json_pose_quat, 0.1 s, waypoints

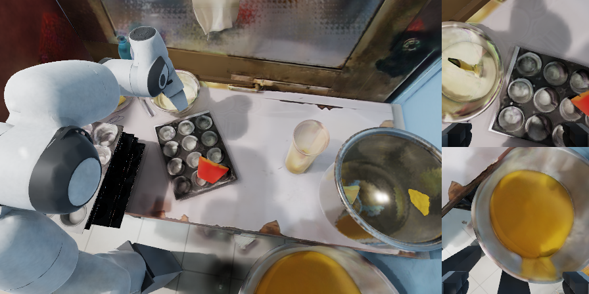R 330 -216 316, 0 -2 -100, 1 -100 2, 78. L 467 578 224, 7 -5 -100, -2 -100 4, 78. Camera 274 45 966, 26 33 -91, 79 -62 0
{"right": {"position": [0.330, -0.216, 0.316], "rotation": [0.009, 1.000, 0.007, 0.000], "gripper": 0.078}, "left": {"position": [0.467, 0.578, 0.224], "rotation": [0.023, 0.999, -0.011, 0.038], "gripper": 0.078}}

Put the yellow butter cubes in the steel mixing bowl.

{"left": {"position": [0.438, 0.639, 0.204], "rotation": [0.033, 0.999, 0.000, 0.043], "gripper": 0.077}}
